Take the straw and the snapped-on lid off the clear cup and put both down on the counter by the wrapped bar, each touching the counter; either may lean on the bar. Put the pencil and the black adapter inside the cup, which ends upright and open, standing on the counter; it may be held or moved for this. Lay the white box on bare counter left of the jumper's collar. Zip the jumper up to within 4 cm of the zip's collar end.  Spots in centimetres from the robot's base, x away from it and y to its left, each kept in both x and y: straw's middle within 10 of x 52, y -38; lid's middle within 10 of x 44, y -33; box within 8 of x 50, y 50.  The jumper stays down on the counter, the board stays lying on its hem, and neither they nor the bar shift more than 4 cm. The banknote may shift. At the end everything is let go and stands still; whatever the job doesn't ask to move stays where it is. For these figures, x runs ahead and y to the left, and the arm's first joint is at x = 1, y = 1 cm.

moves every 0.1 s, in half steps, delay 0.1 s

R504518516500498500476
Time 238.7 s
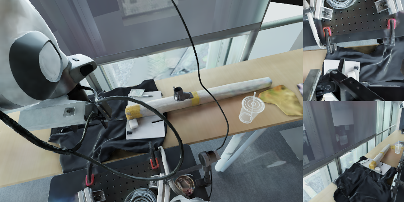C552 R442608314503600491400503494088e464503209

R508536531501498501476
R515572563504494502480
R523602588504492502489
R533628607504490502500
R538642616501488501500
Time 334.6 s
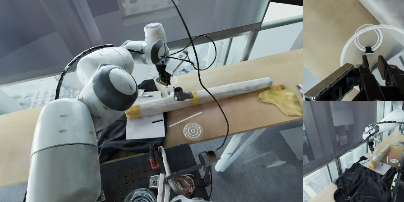C552 R499685420512599491442500419022e457581317

R491494505
R499494501
R503496497
R503498497
R503498497
R503498497
R503498497
R503498497
R502498496
R502498496
R500498497
R500498497
R500498497
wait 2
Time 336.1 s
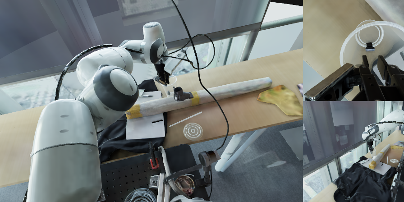C552 R498684421512599492442500418022e457582317

hold
R497496500
R497496500
R497498500
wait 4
R507498493
R514498489
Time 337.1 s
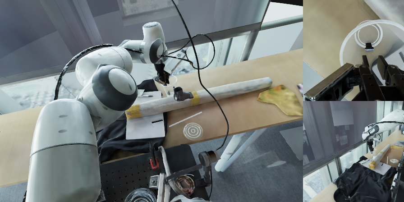C552 R498684421512599491442500419022e457581317

R520496484
R526494484
R527494482
R527494482
R523488484
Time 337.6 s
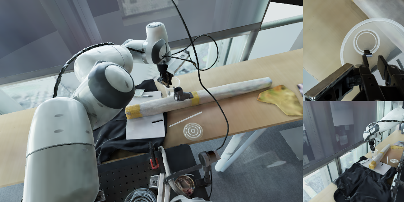C552 R502683418512599490441499419022e456578317

R520480486
R511452495
R506428500
R487410504503494503512
R470404501503488506512
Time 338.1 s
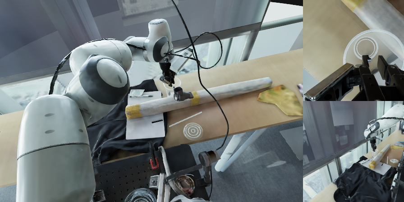C552 R505676416512599492441500419025e453571316

R422430497503468511509
R380458493504448513500
R347492491505432517500
R328514493509422521500
R360554495508438517500
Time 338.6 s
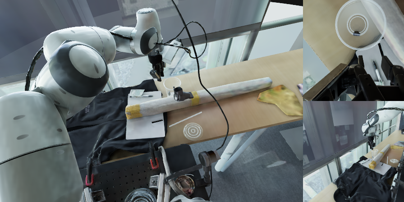C552 R487667416506600495463498407035e446561313

R400582496507456513500
R455596502507476507500
R491600508506488503500
R512582519506494500500
R518564524507496499500
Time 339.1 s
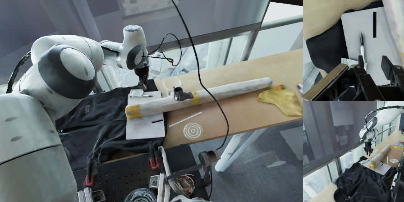C552 R469681412500600496485496401035e439561312

R513538531508496500500
R509520536508496500500
R506510538507496502500
R506506538507496502500
R506508536507498502500
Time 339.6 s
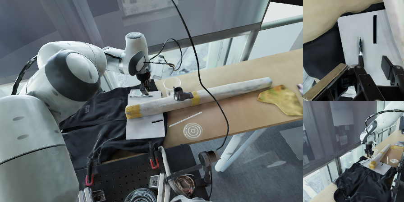C552 R470686412501600497486497401035e440564313

R508510534507498502500
R506510530506498500500
R504506527
R500502520
R495498513
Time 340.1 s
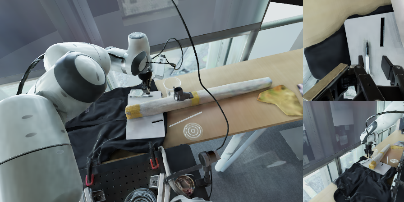C552 R472688415500600499486499401035e442566314

R494496506
R494496500
R499496496
R500498494
R500498494
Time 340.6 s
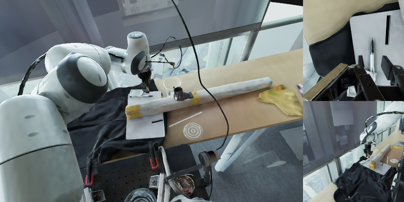C552 R471687416500600500487500401035e442568314

R500498494
R500498494
R500498494
R500498494
R500498494
R500498494
R500498494
R502498496
R502496496
R503496497
R501496499
R501494499
R501494499
R500496500
hold
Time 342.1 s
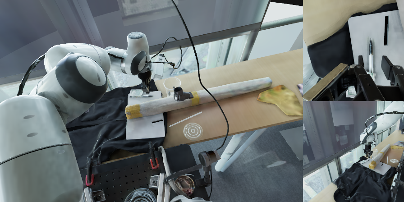C552 R471687416500600500487500401035e442568314

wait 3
R502520496500494500500
R502540490500490500500
R502554490500486500500
R502562493501482501500
R501562499501486501500
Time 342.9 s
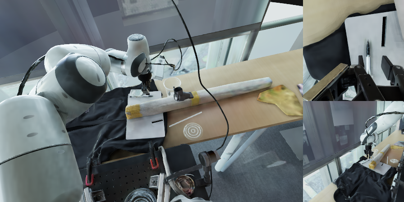C552 R471690414501600499489499401035e441568314

R504556504501488501500
R504548510503492503500
R502542514503492503500
R502532517504494504500
R500526520504494504500
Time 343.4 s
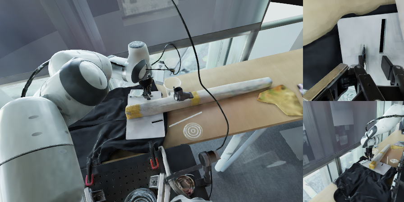C552 R472697411502600498491498400035e441571314

R501522521504494504500
R499520523504494504500
R499520523504494504465
R498520521504494504465
R500518520504494504469
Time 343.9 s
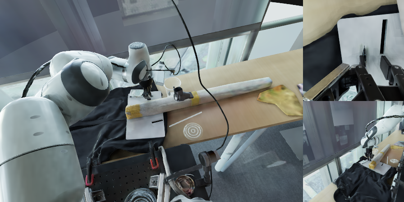C552 R472698412501600498492498400022e442572314

R498512518503496503478
R497504514501498501487
R494504506500498500492
R493504501499498501492
R493504498499500501492
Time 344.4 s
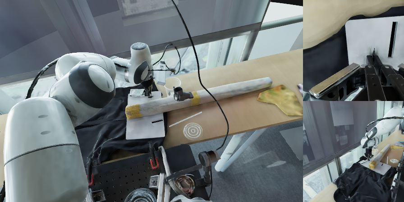C552 R472699414500600500494500400008e444574315

R494504497
R494504494
R494504494
R494504494
R494504494
R494504494
R494504494
R494504494
R494504494
R494504494
R494504494
R494504494
R506496494
R517488492
R520458492
R520428492
R517378492
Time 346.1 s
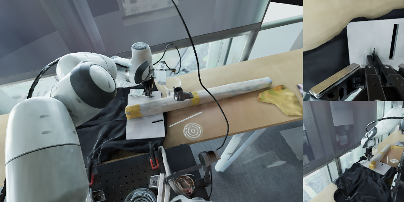C552 R474699415500600501494501400008e444573315

R510336488
R515308481
R521298469
R542316460493498481492
R562336455492498460492
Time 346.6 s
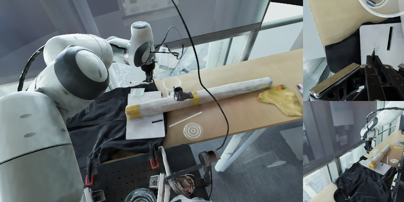C552 R478674420501600503495503400008e443562313

R583368454493496435492
R593390456495498416492
R610406462497498404492
R627412473501498397492
R643414485504496394492
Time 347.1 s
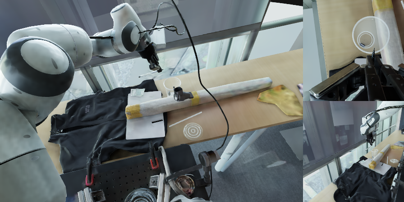C552 R495651417545589501503500400008e431558308

R652412494507494391492e411618482
R642418498510494397492e428632485
R624420500509494403492
R582456502509496428492
R549486503510498452492
